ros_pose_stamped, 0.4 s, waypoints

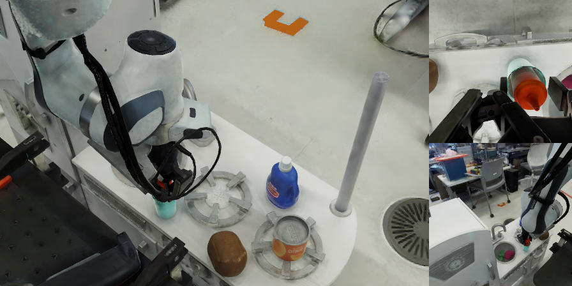R 523 107 85, -5 0 -100, 2 100 0, 51. Camera 168 -352 918, 47 43 -77, 67 -74 0
pose: {position: {x: 0.5233, y: 0.1073, z: 0.0848}, orientation: {x: -0.010, y: -1.000, z: -0.002, w: 0.026}}
gripper: {position: 0.0507}

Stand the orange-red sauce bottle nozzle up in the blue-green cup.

pose: {position: {x: 0.5211, y: 0.1063, z: 0.1178}, orientation: {x: -0.005, y: -1.000, z: 0.001, w: 0.030}}
gripper: {position: 0.0873}
